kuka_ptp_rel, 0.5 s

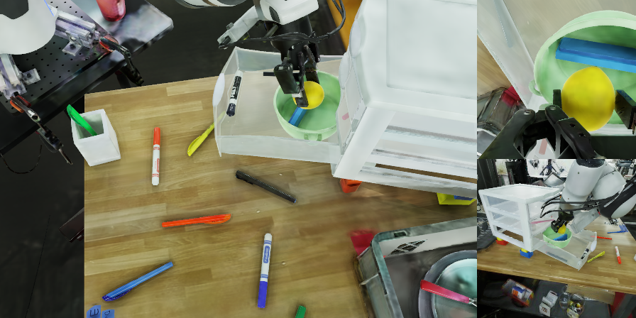R joints 31 29 -10 -116 -63 167 64, 633 264 143, 53 -6 -85, -23 95 -22, 53. Camera 860 -186 777, -32 35 -88, 73 68 1

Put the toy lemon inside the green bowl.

PTP_REL {A1 -0.34, A2 5.84, A3 -0.10, A4 5.35, A5 0.24, A6 0.73, A7 0.42}
GRIP(12.3)
